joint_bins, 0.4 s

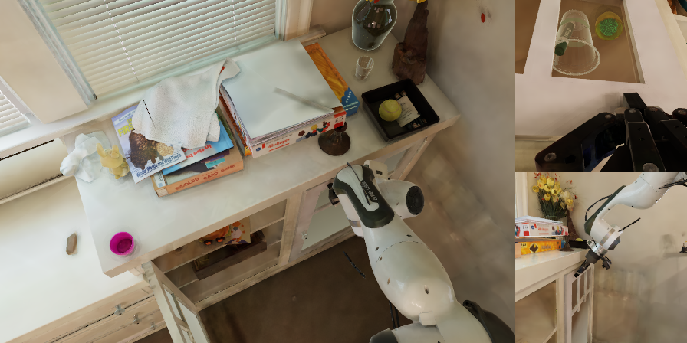R joints 3 49 -13 -90 78 153 -95, 784 -80 -129, 55 26 -79, -42 91 1, 3. Camera 353 269 979, 44 -11 -89, -25 -97 -1

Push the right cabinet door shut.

126 106 129 101 136 129 112 159
